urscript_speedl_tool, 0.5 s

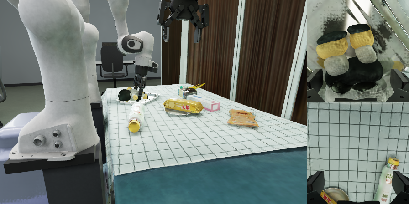R 83 -29 572, -3 100 -1, -97 -3 -23, 85. L -92 235 1053, -18 98 -8, 38 0 -93, 85. Camera 280, 0 26 96, 100 1 0

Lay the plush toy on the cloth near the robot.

speedl(in_tool([0.000, 0.000, 0.000, 0.00, 0.00, 0.00]), a=5) # right
rq_move(0) # right
speedl(in_tool([-0.001, 0.000, 0.006, 0.00, 0.00, 0.00]), a=5) # left
rq_move(12) # left
